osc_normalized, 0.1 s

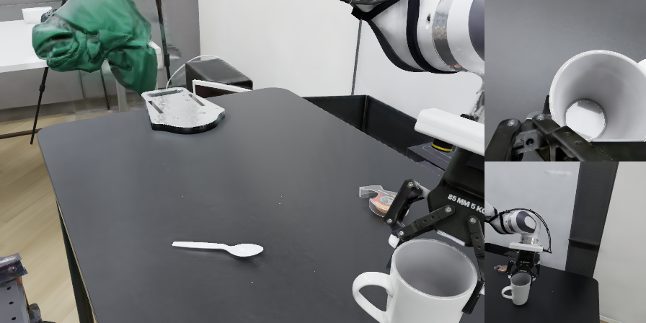R 562 -89 107, -54 -11 -84, -30 95 7, 83. Camera 187 -351 480, 43 78 -46, 88 -48 0

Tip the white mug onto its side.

[0.005, 0.049, -0.003, 0.076, -0.069, 0.046, 0.05]
